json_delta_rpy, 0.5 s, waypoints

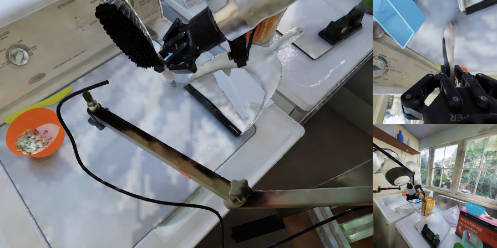R 516 -448 100, 76 -15 -63, 9 99 -12, 23. Camera 566 -62 533, -13 -44 -89, -96 28 0

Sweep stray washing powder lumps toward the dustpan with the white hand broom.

{"arm": {"position": {"x": 1.6, "y": 1.2, "z": -5.5}, "rotation": {"roll": -0.5, "pitch": 0.4, "yaw": -0.1}, "grip": 0.00}}
